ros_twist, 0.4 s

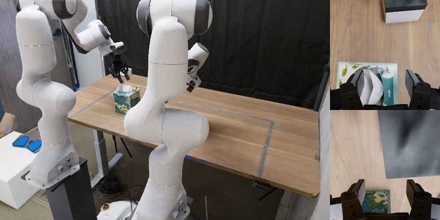R 505 -20 155, -3 50 -86, -100 -4 1, 50. L 503 245 213, -1 -51 -86, -100 -2 2, 50. Camera -606 -544 764, 79 38 -48, 44 -90 0

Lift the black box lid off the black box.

right_twist: {linear: {x: -0.023, y: -0.117, z: -0.013}, angular: {x: -0.02, y: 0.01, z: 0.05}}
right_gripper: {position: 0.050}
left_twist: {linear: {x: -0.026, y: -0.099, z: -0.002}, angular: {x: 0.02, y: 0.01, z: 0.05}}
left_gripper: {position: 0.050}
